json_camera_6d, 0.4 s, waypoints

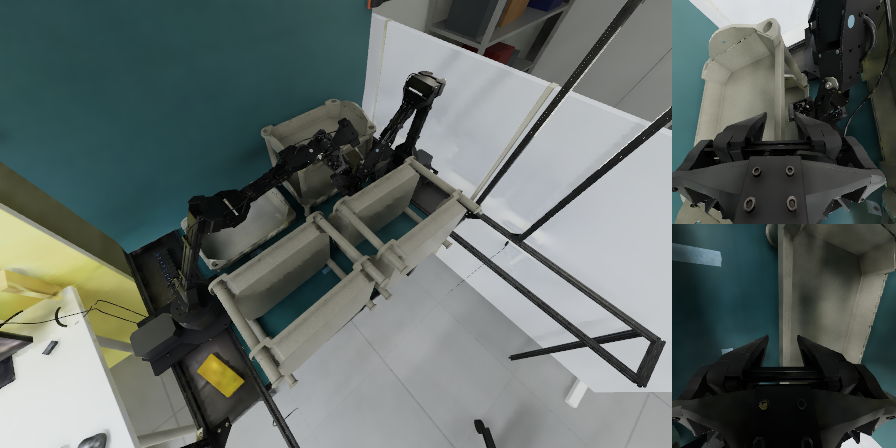R 16 -148 1075, -48 31 82, -56 -83 0, 47. L 8 -257 907, 33 -23 92, 55 84 1, 48. Camera 867, 0 -56 -83
{"right": {"position": [0.016, -0.148, 1.075], "rotation": [-0.682, 0.459, -0.570, -0.555, -0.832, -0.004], "gripper": 0.047}, "left": {"position": [0.008, -0.257, 0.907], "rotation": [0.766, -0.502, -0.402, 0.550, 0.835, 0.005], "gripper": 0.048}}

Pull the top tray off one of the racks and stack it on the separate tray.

{"right": {"position": [0.014, -0.145, 1.085], "rotation": [-0.689, 0.456, -0.563, -0.554, -0.833, 0.003], "gripper": 0.032}, "left": {"position": [0.012, -0.257, 0.921], "rotation": [0.768, -0.504, -0.395, 0.549, 0.836, 0.001], "gripper": 0.032}}
